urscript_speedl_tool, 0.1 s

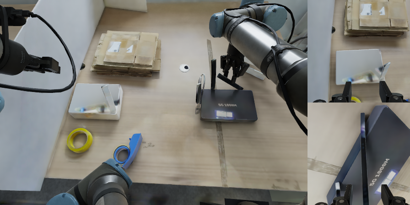R 316 675 467, -6 87 -50, 45 -42 -79, 44. L -319 388 318, 6 89 45, 100 -2 -9, 43. Camera 791, -4 89 46, 100 4 0

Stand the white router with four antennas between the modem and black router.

speedl(in_tool([-0.004, 0.002, -0.163, 0.00, 0.00, 0.00]), a=5) # right
rq_move(124) # right
speedl(in_tool([0.000, 0.000, 0.000, 0.00, 0.00, 0.00]), a=5) # left
rq_move(129) # left
